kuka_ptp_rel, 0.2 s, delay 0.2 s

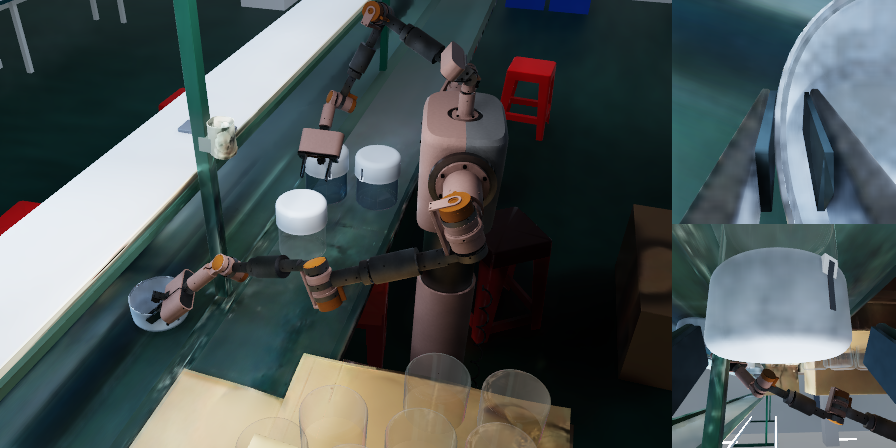R joints 24 62 -79 -93 -136 40 39, 457 -301 227, 10 75 -66, -99 13 0, 78. L joints 22 91 12 -23 -42 33 -74, 833 282 62, 73 11 -67, 20 -98 6, 12. Camera 108 1615 1360, 12 -82 -56, -99 -14 0

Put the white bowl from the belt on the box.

L: PTP_REL {A1 -0.69, A2 -3.14, A3 -1.05, A4 -6.71, A5 3.20, A6 3.01, A7 -2.95}
L: GRIP(0.0)
